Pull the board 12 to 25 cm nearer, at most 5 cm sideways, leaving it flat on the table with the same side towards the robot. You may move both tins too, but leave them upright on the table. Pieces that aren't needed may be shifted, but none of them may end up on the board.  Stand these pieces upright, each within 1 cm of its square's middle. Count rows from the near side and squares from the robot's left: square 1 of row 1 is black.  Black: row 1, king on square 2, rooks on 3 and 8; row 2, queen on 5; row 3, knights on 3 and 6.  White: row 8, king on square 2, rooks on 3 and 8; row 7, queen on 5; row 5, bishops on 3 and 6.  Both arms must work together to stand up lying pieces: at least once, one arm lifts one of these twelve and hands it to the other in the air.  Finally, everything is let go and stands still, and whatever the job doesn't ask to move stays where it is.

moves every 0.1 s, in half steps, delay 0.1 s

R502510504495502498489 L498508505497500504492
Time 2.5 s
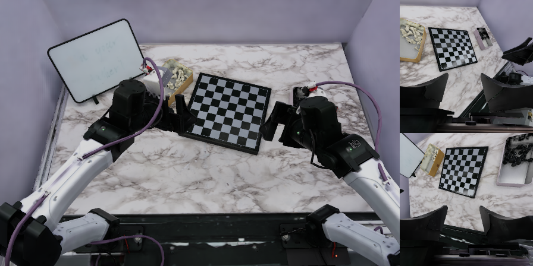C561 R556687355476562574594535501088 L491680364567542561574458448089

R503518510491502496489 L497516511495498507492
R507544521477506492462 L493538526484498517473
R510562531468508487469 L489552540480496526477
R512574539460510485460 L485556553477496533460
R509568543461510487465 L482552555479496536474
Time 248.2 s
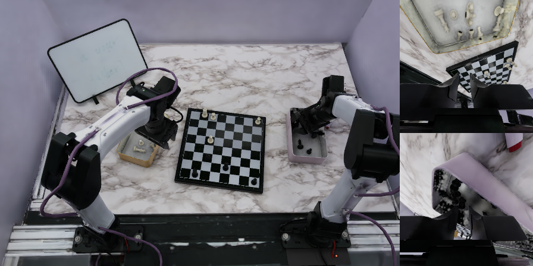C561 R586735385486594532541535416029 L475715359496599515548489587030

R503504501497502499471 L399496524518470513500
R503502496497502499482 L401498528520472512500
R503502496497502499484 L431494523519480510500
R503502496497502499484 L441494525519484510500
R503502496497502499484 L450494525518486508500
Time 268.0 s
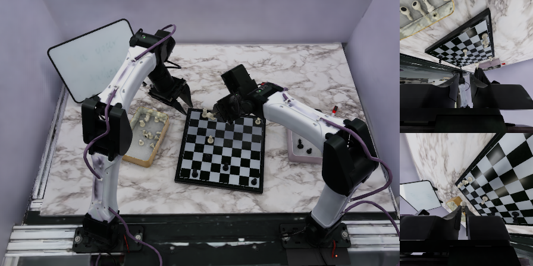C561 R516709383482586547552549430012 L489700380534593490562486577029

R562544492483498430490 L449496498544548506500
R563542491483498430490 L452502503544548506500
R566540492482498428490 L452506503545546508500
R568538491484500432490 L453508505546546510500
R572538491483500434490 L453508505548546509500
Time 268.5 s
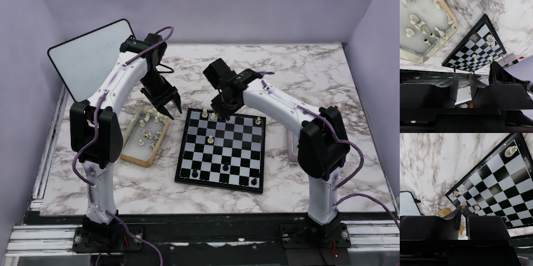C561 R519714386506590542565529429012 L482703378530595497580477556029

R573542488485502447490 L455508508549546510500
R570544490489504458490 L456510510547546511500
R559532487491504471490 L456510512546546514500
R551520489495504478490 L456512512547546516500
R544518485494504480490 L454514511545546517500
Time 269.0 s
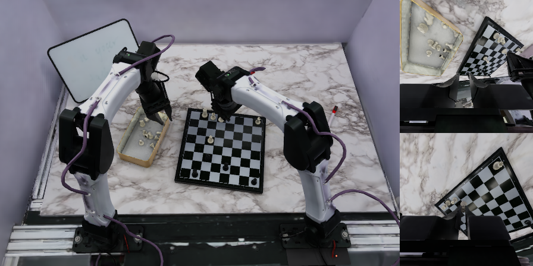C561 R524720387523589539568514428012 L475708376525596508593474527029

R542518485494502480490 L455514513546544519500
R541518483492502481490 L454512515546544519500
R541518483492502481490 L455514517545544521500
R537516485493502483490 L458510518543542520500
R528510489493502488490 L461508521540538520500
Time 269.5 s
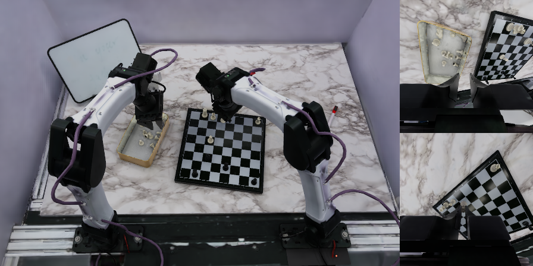C561 R526721386526588538569511428012 L467714374519596519598481497029

R520506494496502493490 L467504520536532517500
R510502497 L476498519531522511500
L478494518527516508500
L480494518524514507500
L480496513525514509500
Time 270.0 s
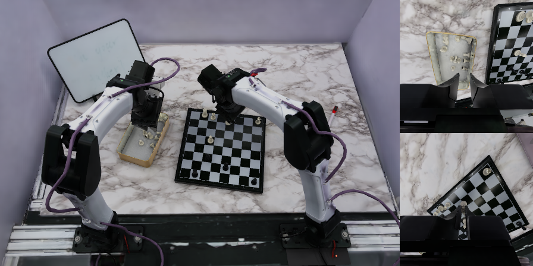C561 R529721385531588537569506427012 L463717374516595528597490477029

L479498511524516510500
L478498509525516509500
L484492513522512507500
L489490513520508503500
L492486515516502500500
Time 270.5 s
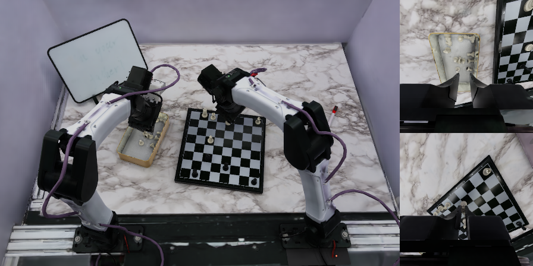C561 R529721385531588537569506427012 L460719374514594532595496468029

L493488513513500500500
L494488510513500500500
L495488507512500501500
L497488506511498499500
L498490508507498501500
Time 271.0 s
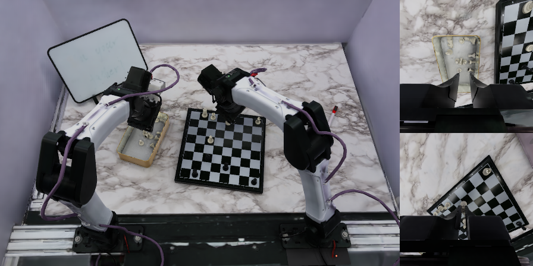C561 R529722385531588537569506427012 L460718375514592536594498467029

L498498505
hold
L499504498
L501506497
L501504497
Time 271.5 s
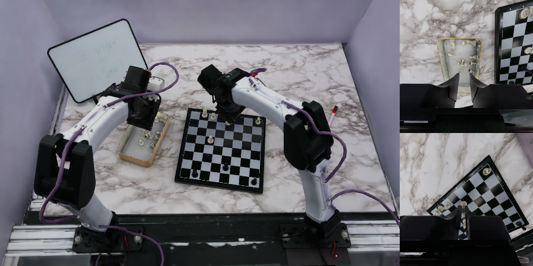C561 R529722385531588536569506427012 L459717376514591539595500468029

L501504497
L501504497
L501504497
L501504497
L501504497
L501504497
L501504497
L501504497
L501504497
L501504497
L501504497
L499504498
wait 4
R503504501 L503496505497486495500
R507508501499502498490 L505494509494470489500
R509510500 L508490514492456484492
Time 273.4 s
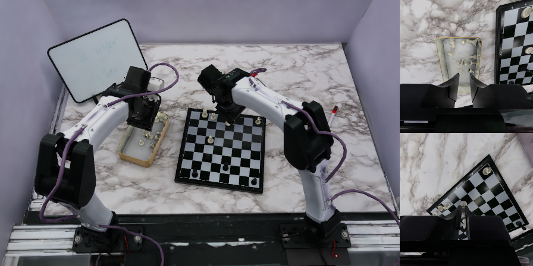C561 R529722385531588536569505427012 L459718375513592536596498472029

R510508502496502497490 L509480522493448483492
R510510502 L510472531495444482489
R509512504496502497490 L508472532495442482494
R507512505 L506476528492442481490
R505512504499502498490 L505480527492442481494
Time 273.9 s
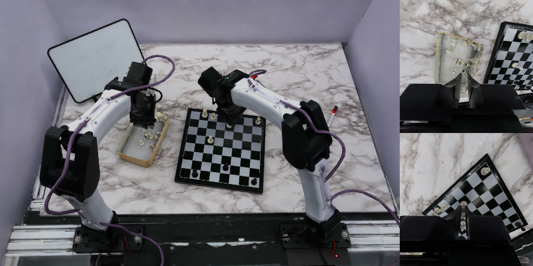C561 R530724384532588534568503427012 L461718377511594533599489499016

R505514504499502498490 L506480524492440481493
R504514503496502497490 L507480526493440483500
R504510503 L507482526493440483490
R503504505 L506482528493440483494
R501502506 L505484527493440483500
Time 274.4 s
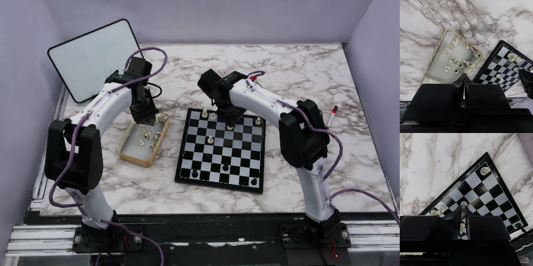C561 R531727384534588532568500427012 L463717380509595530592481534001

R501502506 L505484527493440483500
R501502506 L505486527493442483500
R501502506 L505486527493442483500
R501502506 L506488528492442481500
R501502506 L506488528492442481500
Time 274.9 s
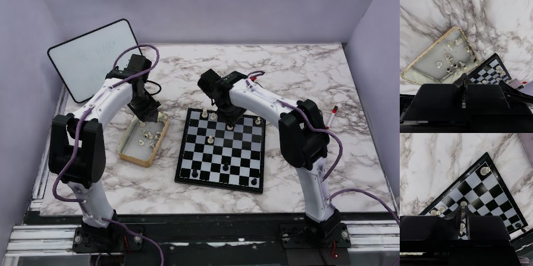C561 R531727384534588532568500427012 L464718383508596525571477566000

R503502505 L508490528492442481500
R503502505 L510490527492442481500
R502502504 L510492527492442481500
R502502504 L511492526491442480500
R502500504 L511496526491444480500
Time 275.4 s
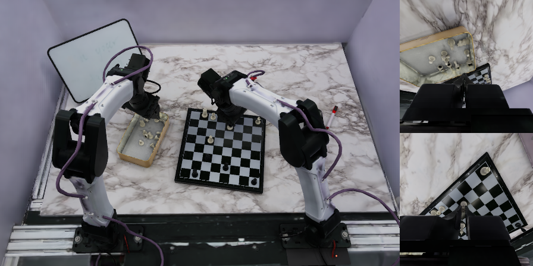C561 R531727384534589531568500427012 L465720386507597522546477586000

R502500504 L515498524491448480500
R502502504 L515500519496464484500
R502500504 L515500515499478489500
R502500504 L516498512502490492500
L516502509503496494500
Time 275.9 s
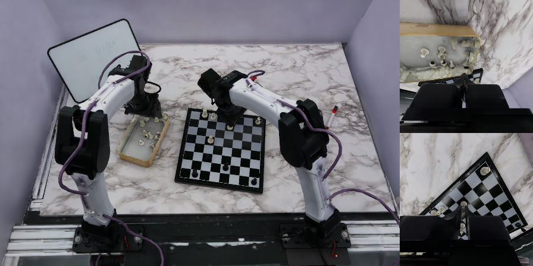C561 R531727384534589531568500427012 L466722388508598519522480595000

L514508506502498495500
L513512502
L511512499
L511508499
L511504499
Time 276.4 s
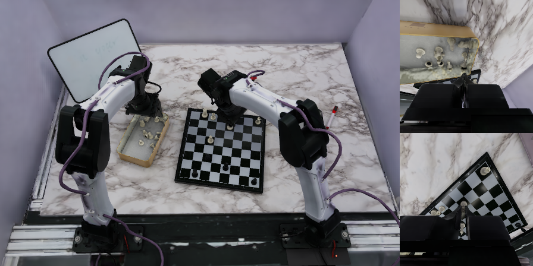C561 R531727384534589531568500427012 L467723389508598520519478596000

L511502499
L510502497
L512502496
L510502497
L507502496
L505502497
hold
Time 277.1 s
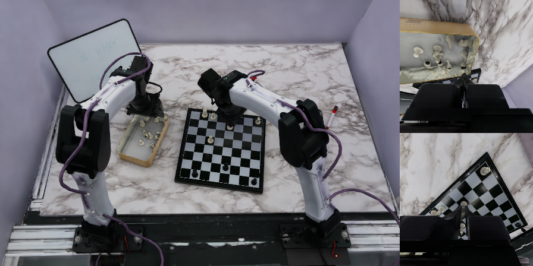C561 R531727384534589531568500427012 L468723389510597520519478596000

hold
hold
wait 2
R502502504502500499514 L508508498498502501500
R502500504502500499513 L513514495496504502500
R503502501502500499513 L514524497494504501500
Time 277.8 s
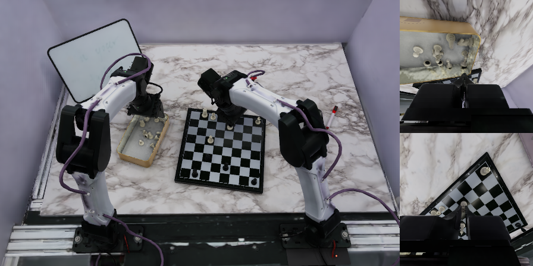C561 R531727384534589531568499427018 L469724388510598520520479596000

R500494500 L509530500492504502500
R495466498509498504500 L504528507494502501500
R495448498513498507500 L503524510496500502500
R499418498517498511500 L503512514498500501500
R500388500525496516500 L504504516
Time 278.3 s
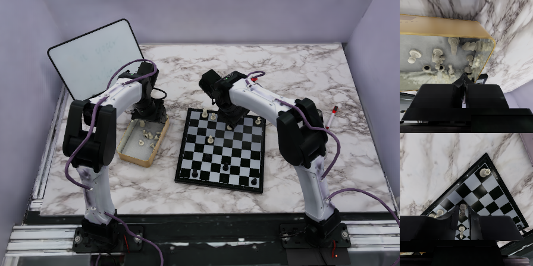C561 R532728384535589530567499426025 L470732387509599512522486597000

R498396501522496516500 L504496516
R514418501517480511500 L502498517
R531452499511466503500 L502496517503500501500
R548476497505452497500 L502492517
R549472503504444500500 L501490515
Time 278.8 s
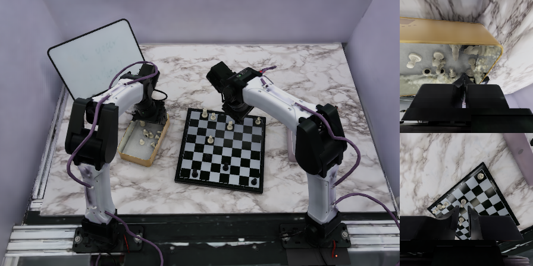C561 R535717384528588539572507431025 L470734387509599511522488597000

R541464510506438503500 L499486512
R533462512507434505500 L497482506
R532466510509432504500 L493484499503498501500
R532470508509432504500 L488484495
R532472510509430504505 L484484488501498502500
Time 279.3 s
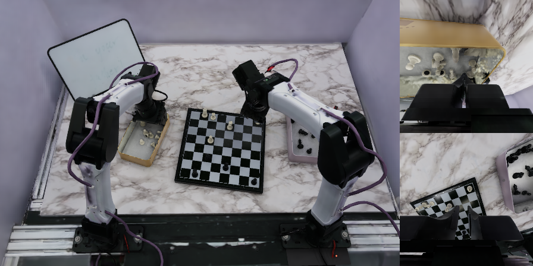C561 R548717383517588544590504456025 L470735387509599510522488597000

R531470511509430504505 L482484483
R529470512509430504500 L478482480501496502500
R530472509509428504500 L479478482
R529474507509428504500 L480466484504496500500
R531476506509428504500 L481456485507496501500
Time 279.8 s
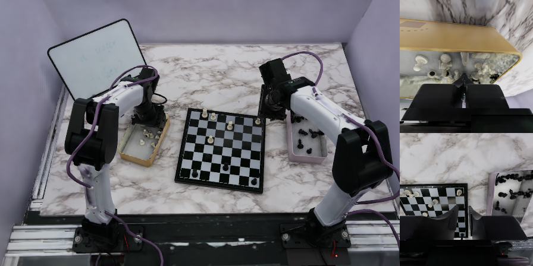C561 R559716384503589545599503489029 L469736383508599508522491597000

R531476506511428503500 L482458492509496500500
R528476506512428505500 L484464495507496501500
R530476505512426505500 L484474495
R530476505512426505500 L483482498
R530478502511426503500 L485482497
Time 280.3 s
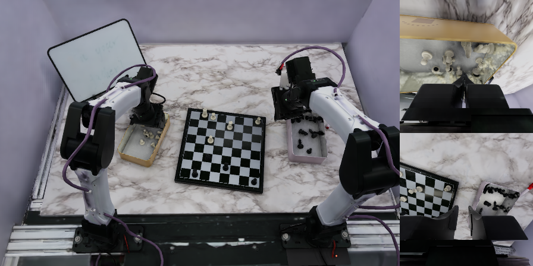C561 R570716384488590542597502523029 L469733382509599510522488597000

R529480498509426504500 L485482497
R529482496508426502500 L486482496
R529482498506426503500 L491486496
R529482503506426503500 L494494497
R528484506507426505500 L498502496
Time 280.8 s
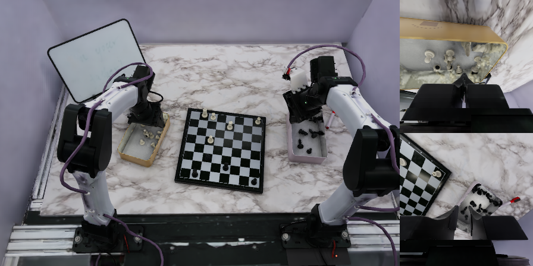C561 R583716384475590535582500558029 L468730383509599513520486597000

R530490500506426506500 L498506496
R529490498506428506500 L499504498
R529490498506428506500 L498504501
R529490498506428506500 L498504501
R528492497504428507500 L498504501
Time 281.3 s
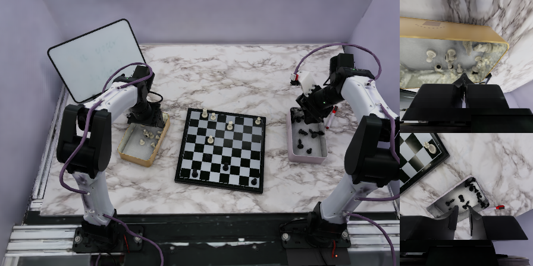C561 R594717384467592523556499583029 L467730382509599512520486597000

R529492496504428507500 L498504501
R524494494502432508500 L498504501
R519492492502440508500
R509490491501448511500
R495488491501462511500
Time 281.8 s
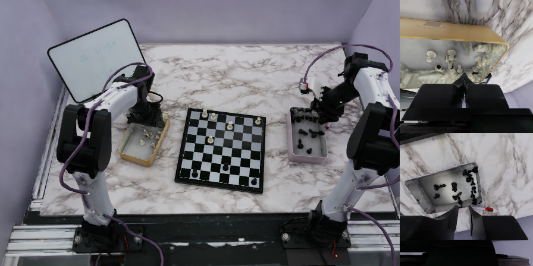C561 R603719385464592511528499596029 L467730382509599512520486597000

R494486494503468510500
R494488494503472510500
R498488496503474510500
R503490496500476509500
R503490496500476509500
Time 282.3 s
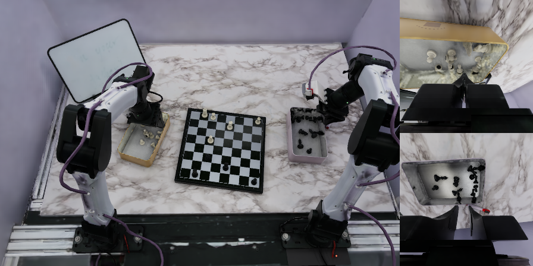C561 R605719384462592505511499599029 L467730382509599512520486597000

R502490495499478507500
R497488495499482507500
R492488493499488507500
R486486496500492509500
R486488496500496509500
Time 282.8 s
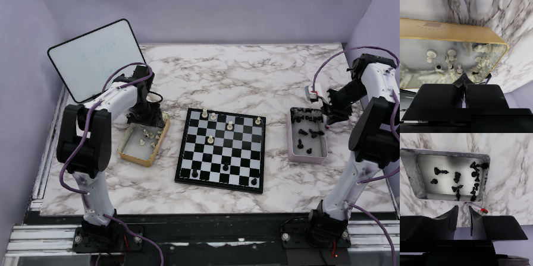C561 R608720384462592501502499600029 L467730382509599512520486597000

R486488496499496507500
R486488496499498507500
R486488499499498507500
R487492498501500506500
R489494501501500506500
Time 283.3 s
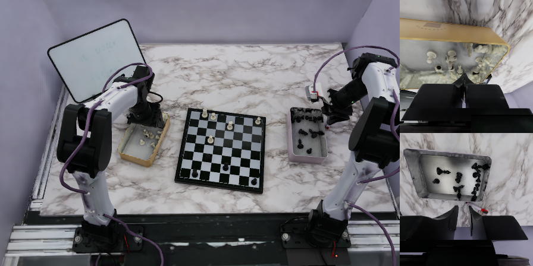C561 R607719383461592500500500600029 L467730382509599512520487597000

R491498500
R494498501
hold
hold
hold
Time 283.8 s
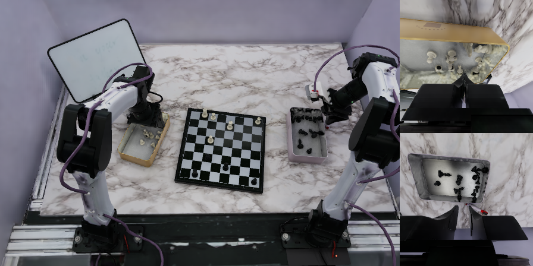C561 R606718383458591500500500600029 L467730382509599512520487597000

hold
R494496501500504496500 L504480503505500497500
R488492499499508494500 L506460506512502496500
R475486500495518487500 L504430507520502494500
R463480499491526480500 L504402507528502492500
R466478500494526476500 L506396506529502491500
R465482498493532470500 L504420503524502494500
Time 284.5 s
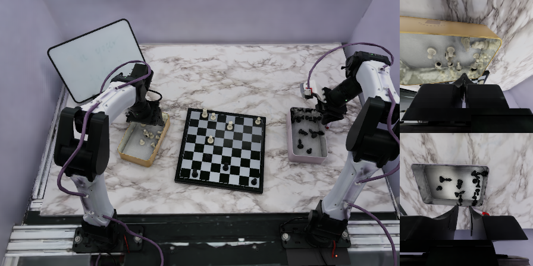C561 R600718383461592498506505600029 L467722383510598519520479596000

R467488497493540465500 L504456500513502495500
R466508495490544464500 L503484496
R463522495490542464500 L504488498
R483520498496534471500 L504486498
R498524501501526477500 L504486500
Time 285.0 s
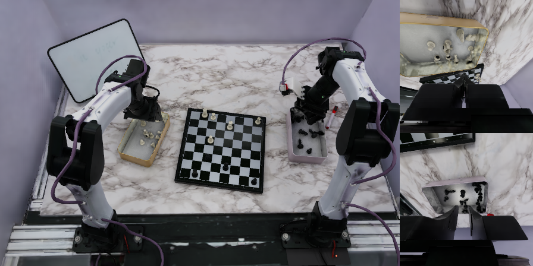C561 R591718383474597496522510597029 L467719383511597523520475595000

R507528505505518484500 L504486500
R509532504505510488500 L503484501
R508522507506506490500 L504484503
R506520508507504492500 L504488503
R504522507507502492500 L502494504
